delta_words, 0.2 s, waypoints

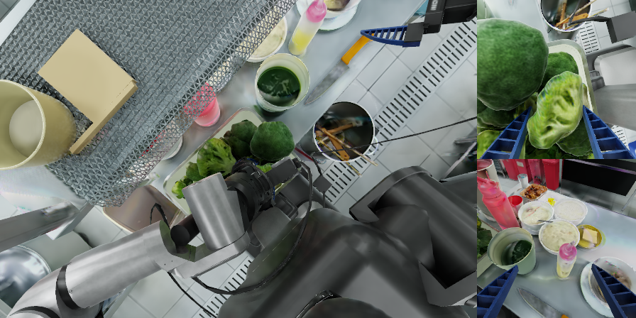R 273 463 290, -80 57 19, 22 -1 98, 102. L 71 612 -57, 37 92 14, 54 -8 -84, 66. Camera 760, 1 100 -2, 100 -1 0

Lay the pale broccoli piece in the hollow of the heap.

L left 12 up 31 near 2 tipnear 1 ccw 2 tipright 1 close 14
